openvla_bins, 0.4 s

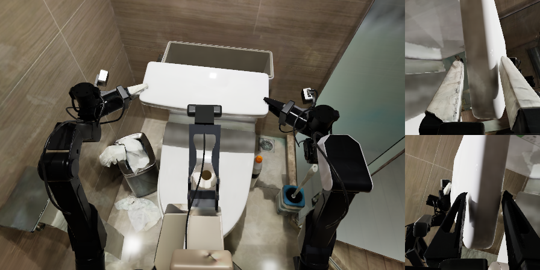R 210 -103 805, -77 -52 37, 24 31 92, 34. L -196 -150 815, 81 -45 37, 31 -21 -93, 35. Camera 864, 1 -55 -83

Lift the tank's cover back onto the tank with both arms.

133 86 133 122 133 131 0 132 86 134 119 133 117 0
